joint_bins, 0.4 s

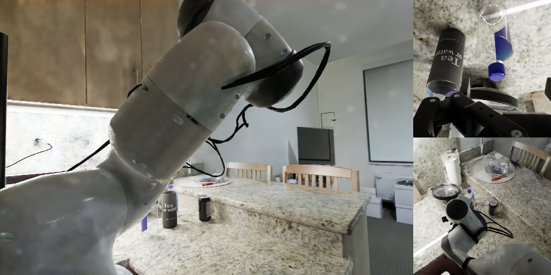R joints -58 46 104 -145 -68 151 25, 330 429 396, 19 52 -83, -94 34 -1, 88. Camera -89 -318 567, 71 70 3, 70 -71 -4

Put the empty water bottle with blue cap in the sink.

128 128 128 128 128 127 128 254
